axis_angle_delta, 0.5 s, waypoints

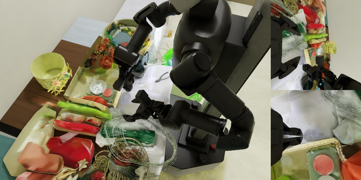R 338 34 22, 1 0 -100, 99 -12 1, 2. L 263 233 173, 80 -11 -59, -15 -99 -1, 92. Camera 14 756 1264, 19 -50 -84, -94 -35 0

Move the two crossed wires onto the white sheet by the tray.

right position: 0.2 0.0 -0.7; rotation: -0.10 0.87 0.48 0.7; gripper: 0.0
